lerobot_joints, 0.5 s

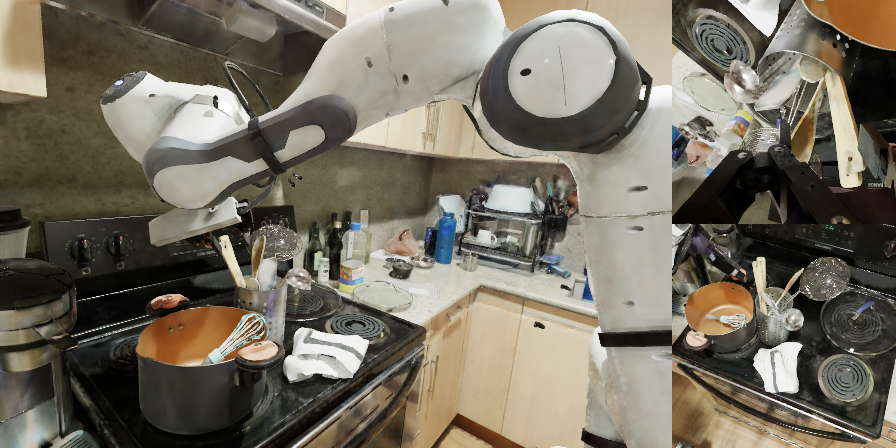R joints 13 16 4 -93 -45 102 71, 659 16 334, 17 -65 -74, 72 59 -35, 53. Camera 95 453 515, 57 -80 -18, -80 -59 7
{"j1.pos": 13.2, "j2.pos": 15.6, "j3.pos": 3.7, "j4.pos": -92.7, "j5.pos": -45.5, "j6.pos": 102.3, "j7.pos": 71.5, "grip.pos": 61}

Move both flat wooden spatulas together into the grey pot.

{"j1.pos": 23.7, "j2.pos": 42.5, "j3.pos": -1.5, "j4.pos": -62.1, "j5.pos": -59.1, "j6.pos": 80.4, "j7.pos": 82.6, "grip.pos": 62}
